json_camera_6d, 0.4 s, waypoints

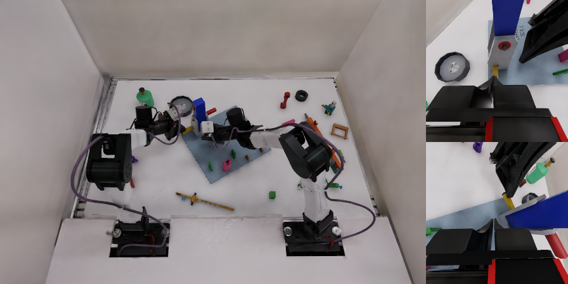R -39 -16 1036, -91 12 39, -7 -99 14, 2. L -125 -58 1052, 81 -20 55, 48 77 -42, 2. Camera 950, -1 -50 -87
{"right": {"position": [-0.039, -0.016, 1.036], "rotation": [-0.402, -0.100, -0.910, -0.073, -0.987, 0.140], "gripper": 0.002}, "left": {"position": [-0.125, -0.058, 1.052], "rotation": [0.339, -0.603, -0.722, 0.480, 0.771, -0.419], "gripper": 0.002}}

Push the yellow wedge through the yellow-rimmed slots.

{"right": {"position": [-0.039, -0.016, 1.036], "rotation": [-0.401, -0.100, -0.910, -0.073, -0.987, 0.140], "gripper": 0.002}, "left": {"position": [-0.141, -0.041, 1.056], "rotation": [0.352, -0.644, -0.679, 0.507, 0.741, -0.440], "gripper": 0.002}}
